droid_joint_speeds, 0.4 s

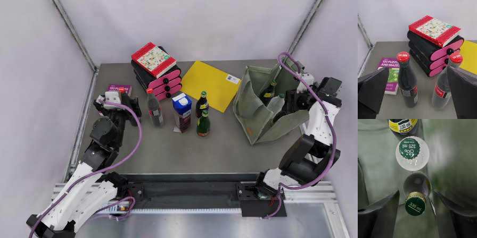R joints -33 84 71 -43 -26 -34, 330 -448 168, 66 11 -74, 15 -99 -1, 52. L joints -30 36 39 1 -30 3, 280 244 326, 100 0 6, 0 -100 0, 85. Camera -172 13 959, 49 3 -87, 0 -100 -4

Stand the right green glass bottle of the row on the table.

[0.00, 0.00, 0.01, -0.01, 0.00, 0.00, 0.44, 0.00, 0.00, 0.00, 0.00, 0.00, 0.00, 0.00]
